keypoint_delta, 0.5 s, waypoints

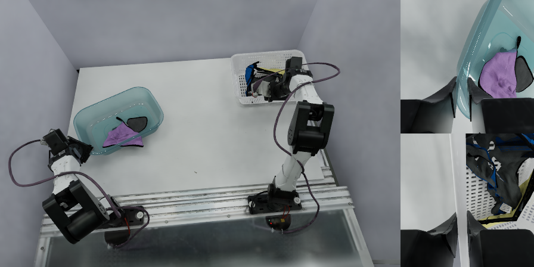R 310 891 648, -29 89 35, -5 -38 92, 12. L -472 912 408, -24 77 58, 47 -43 77, 15. Camera 993, -2 89 47, 100 2 0

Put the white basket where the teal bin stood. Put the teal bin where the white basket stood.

R500514502485508462483484526 L499520499502511486516498510
